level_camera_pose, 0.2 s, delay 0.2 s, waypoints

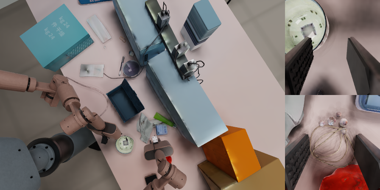R 74 897 -215, -2 100 7, 97 0 23, 50. L -176 809 -167, 10 89 -45, -96 21 19, 36. Camera 911, -1 100 9, 100 1 0
R519724196498600507597500523050 L456702208510589455404521519036

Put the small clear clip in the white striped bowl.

R519724196498600507597500522036 L455694236511592464401512501036
